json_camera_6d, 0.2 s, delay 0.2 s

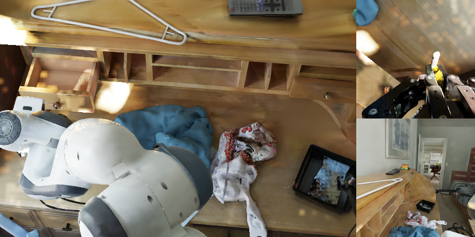R -358 54 1348, -2 10 100, -76 64 -7, 7. Camera 1352, 0 -56 -83
{"arm": {"position": [-0.358, 0.054, 1.348], "rotation": [0.644, 0.762, -0.065, -0.765, 0.640, -0.075], "gripper": 0.007}}

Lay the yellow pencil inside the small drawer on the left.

{"arm": {"position": [-0.309, -0.029, 1.271], "rotation": [0.873, 0.481, -0.085, -0.478, 0.877, 0.048], "gripper": 0.000}}
